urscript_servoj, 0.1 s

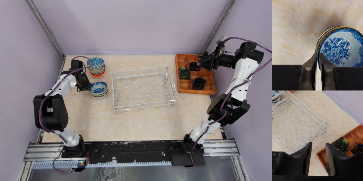R joints -32 104 117 -83 -70 -68, 383 -364 337, 59 74 -32, 78 -63 -2, 30. L joints 0 97 70 -37 0 -26, 375 289 95, 43 1 -90, 39 -90 18, 4. Camera -137 7 924, 51 -3 -86, -3 -100 2
servoj([-0.5581, 1.8114, 2.0464, -1.4534, -1.2291, -1.1900]) # right
rq_move(172) # right
servoj([-0.0018, 1.6843, 1.2191, -0.6535, -0.0086, -0.4464]) # left
rq_move(244) # left

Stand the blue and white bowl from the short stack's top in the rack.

rq_move(171) # right
servoj([-0.0003, 1.6668, 1.3175, -0.7611, -0.0097, -0.4459]) # left
rq_move(255) # left
